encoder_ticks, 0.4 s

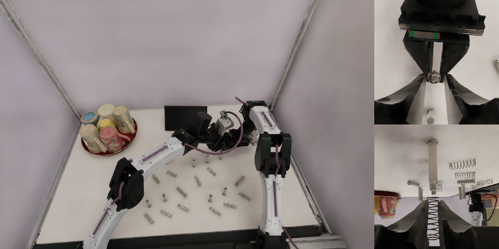R joints -4 138 123 -89 -27 67, 415 -225 89, -16 48 -86, -96 -27 2, 14. L joints -47 140 127 -17 19 10, 411 -210 131, 29 -81 -52, -94 -35 2, 27. Camera -105 -46 859, 66 -1 -75, -5 -100 -3
2001,3613,3453,1038,1740,2815,14,1509,3639,3492,1856,2266,2157,27

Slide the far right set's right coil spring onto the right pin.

2001,3608,3452,1038,1743,2817,0,1508,3639,3498,1852,2260,2154,13
